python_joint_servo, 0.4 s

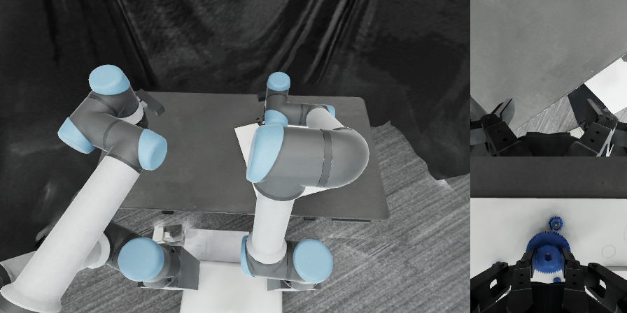R joints -186 -70 111 -131 -90 -22, 552 -171 59, 0 0 -100, 28 -96 0, 31. L joints -204 -117 115 -89 -89 17, 332 252 310, 1 1 -100, -65 -76 -1, 85. Camera -92 -42 1046, 46 2 -89, 1 -100 -2
right.servo_j([-3.239, -1.223, 1.941, -2.293, -1.575, -0.379])
right.gripper.move(0.031)
left.servo_j([-3.558, -2.040, 2.006, -1.546, -1.560, 0.290])
left.gripper.move(0.085)

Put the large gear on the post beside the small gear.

right.servo_j([-3.239, -1.216, 1.942, -2.296, -1.576, -0.378])
right.gripper.move(0.000)
